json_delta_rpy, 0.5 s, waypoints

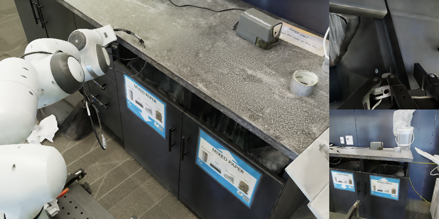R 712 606 -72, 70 45 -55, -41 89 20, 32. Camera -28 -452 752, 51 50 -70, 70 -72 0

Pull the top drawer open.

{"arm": {"position": {"x": -2.5, "y": 15.6, "z": -3.1}, "rotation": {"roll": 1.3, "pitch": -0.6, "yaw": 0.4}}}
